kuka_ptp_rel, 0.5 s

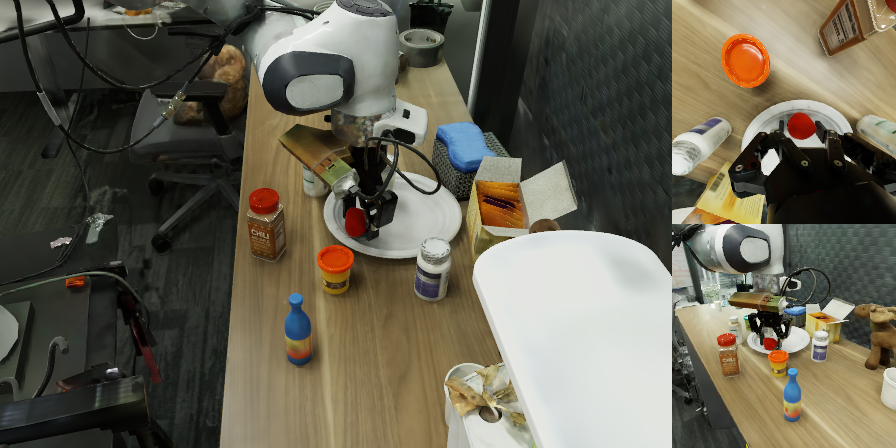R joints -6 21 5 -112 -3 133 -20, 616 -6 24, 0 0 -100, -36 93 0, 53. Camera 428 -697 635, 16 74 -65, 98 -22 -1

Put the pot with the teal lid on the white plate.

PTP_REL {A1 3.98, A2 -1.72, A3 2.67, A4 9.75, A5 -0.43, A6 -11.53, A7 6.28}
GRIP(52.6)
